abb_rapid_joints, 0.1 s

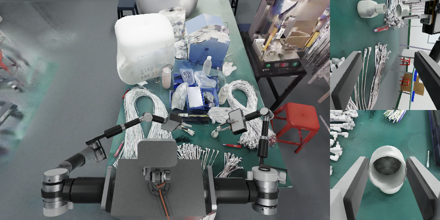R joints 124 -58 -87 -69 73 112 -87, 480 -400 131, 0 71 -70, 100 0 0, 29. L joints -125 -90 157 -78 -81 39 -35, 464 -169 160, -8 -93 -37, -5 -37 93, 43. Camera -147 -21 1301, 55 0 -84, 1 -100 0
T_ROB_R: MoveAbsJ [124.3,-58.1,-86.7,-68.6,73.2,111.9,-87.3], vmax, fine, tool0;
T_ROB_R: g_MoveTo 28.6;
T_ROB_L: MoveAbsJ [-125.3,-90.2,156.6,-77.8,-80.7,39.1,-35.4], vmax, fine, tool0;
T_ROB_L: g_MoveTo 43.2;

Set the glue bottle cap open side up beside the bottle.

T_ROB_R: MoveAbsJ [125.8,-57.0,-89.2,-70.6,69.7,112.2,-85.9], vmax, fine, tool0;
T_ROB_R: g_MoveTo 23.5;
T_ROB_L: MoveAbsJ [-125.1,-89.8,154.5,-79.8,-75.9,44.1,-38.4], vmax, fine, tool0;
T_ROB_L: g_MoveTo 43.7;
